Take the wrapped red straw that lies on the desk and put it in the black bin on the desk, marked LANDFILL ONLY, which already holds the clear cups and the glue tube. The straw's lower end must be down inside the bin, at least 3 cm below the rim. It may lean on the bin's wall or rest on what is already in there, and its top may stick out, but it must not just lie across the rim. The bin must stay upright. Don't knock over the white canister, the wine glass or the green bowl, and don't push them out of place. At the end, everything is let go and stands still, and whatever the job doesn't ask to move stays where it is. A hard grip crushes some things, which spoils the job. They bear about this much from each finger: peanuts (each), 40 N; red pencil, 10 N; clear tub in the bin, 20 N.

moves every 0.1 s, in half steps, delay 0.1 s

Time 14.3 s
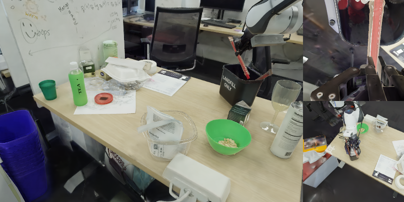C532 R607581480492586550401501483011e625481342

R499554491515494504500
R499544496511496502500
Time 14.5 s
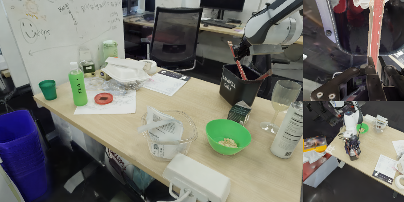C532 R607586479491585553402500482011e626483343

R500536500508496501500
R497520502507496503500
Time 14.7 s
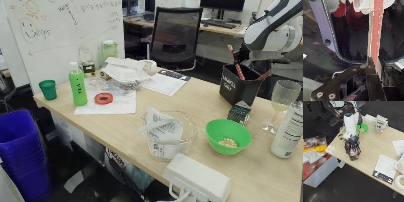C532 R607591478491584554402501482011e626484344

R496506505507496503500
R495498506507496503500
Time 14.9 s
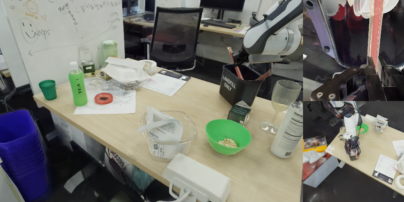C532 R607593478491584554402501482011e626485345

R497492507507496503500
R497492507507496503500
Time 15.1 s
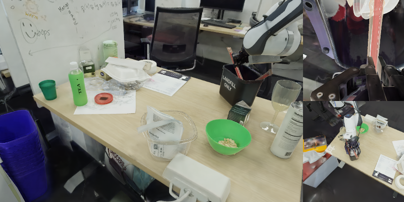C532 R607593478491584554402500482011e626486345

R497494507507496503500
R498496504506496501500
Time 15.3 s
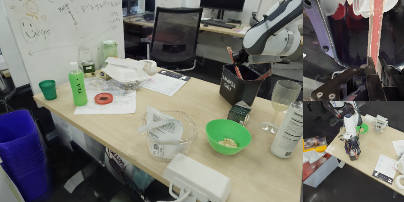C532 R607592479490583555402500482011e626486345

hold
hold
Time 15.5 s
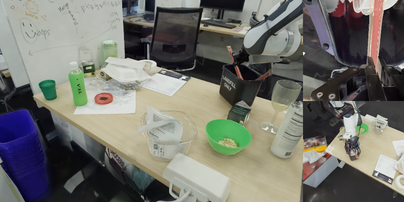C532 R607592479489582556402500481011e627486345

hold
hold
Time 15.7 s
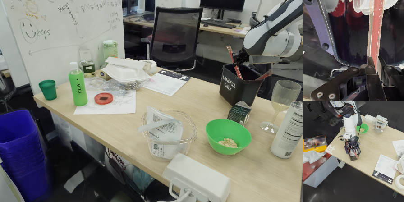C532 R607592479489582556402500480011e627486345

hold
hold
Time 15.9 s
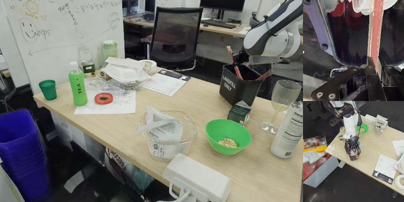C532 R606592479489582556402500480011e627486345

hold
R502500499500500500525
R502500499500500500525
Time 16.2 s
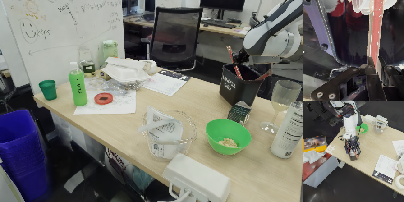C532 R606592479489582556402500480012e627486345

R502500499500500500523
R502498499500500500513
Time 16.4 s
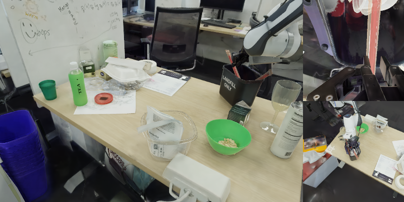C532 R606592479489582556402500480027e627486345

hold
hold
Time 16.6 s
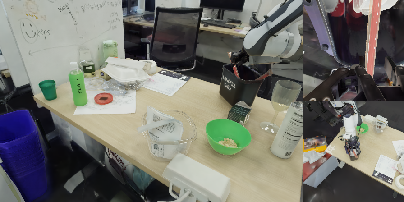C532 R607592479489582556402500480036e627486345

hold
hold
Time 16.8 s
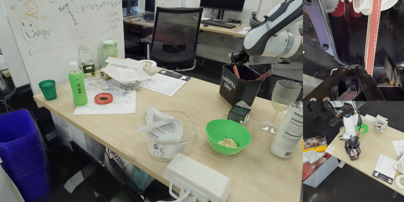C532 R607592479489582556402500480036e627486345

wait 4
R501478494
R502458489
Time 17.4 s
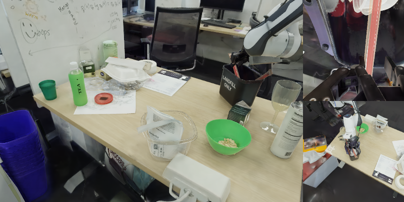C532 R607592479489582557402500480036e627486345

R504418478499500498540
R506386467497500500540
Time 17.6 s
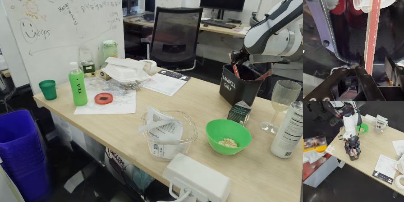C532 R607589479489581557402500480037e627484344

R508368455494500499540
R509366447492500499540
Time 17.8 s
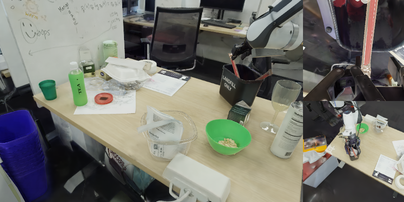C532 R606578478488580559402500480057e628478340

R511408453492502499534
R510452461492502499524
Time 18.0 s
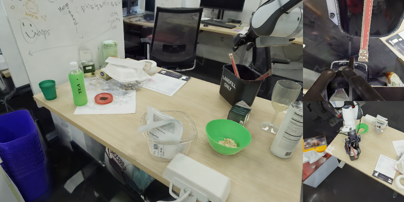C532 R606570477488580559402500480071e628473337

R510492473492502499515
R510512483493502497506
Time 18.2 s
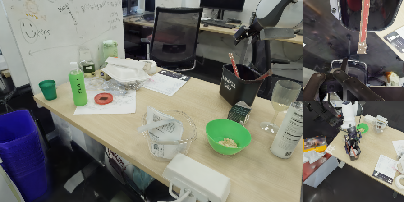C532 R606565474488580558402500479088e629469334

R509514489494502499500
R508508494494502499500
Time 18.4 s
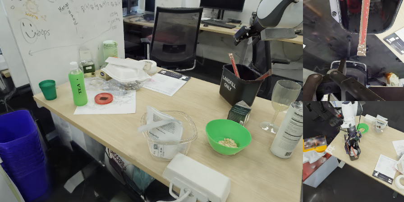C532 R607566473488581558402500479091e629469333

R508502497
R504498499
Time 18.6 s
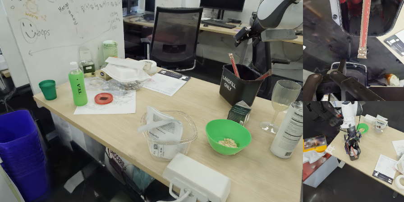C532 R607567472488581557402500480091e629469333

R501496502
R497496502
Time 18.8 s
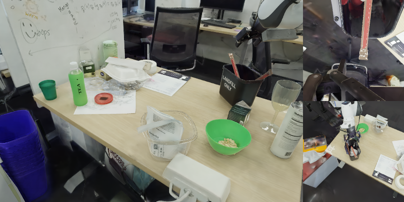C532 R608567472489582556402500480091e629468333

R495496503
R495498503
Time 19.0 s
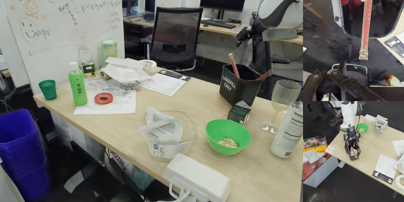C532 R608567472489582556402500480091e629468333

R498498504
R498500504
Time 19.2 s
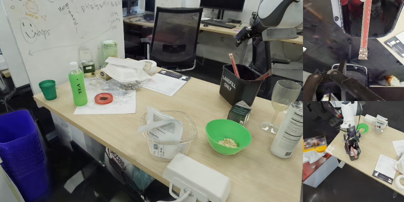C532 R608567472489582556402500480091e629468333

R501500504
R501500504
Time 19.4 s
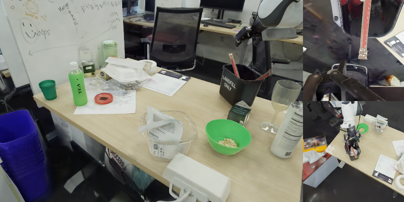C532 R608567472489582556402500480091e629468333

hold
hold
hold
R500504503
R500504503
R500504503
R500504503
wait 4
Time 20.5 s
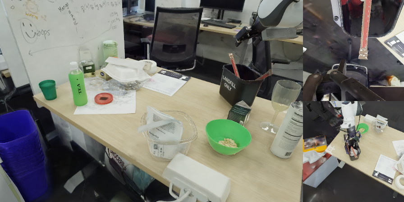C532 R608567472489582556402500480091e629468333

hold
hold
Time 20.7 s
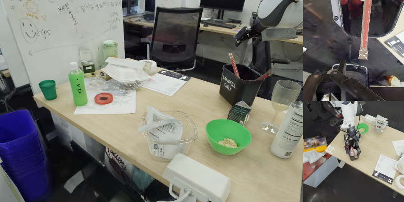C532 R608567472489582556402500480091e629469333

hold
